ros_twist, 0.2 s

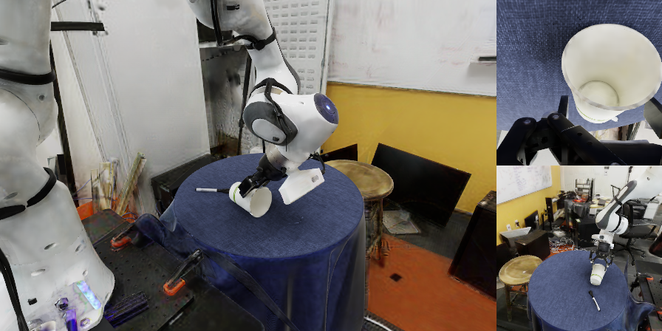R 461 -70 72, 9 61 -79, -99 15 0, 77. Camera -51 -476 475, 69 57 -45, 62 -78 -3

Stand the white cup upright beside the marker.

twist: {linear: {x: 0.013, y: -0.004, z: -0.038}, angular: {x: 0.00, y: 0.00, z: 0.00}}
gripper: {position: 0.078}
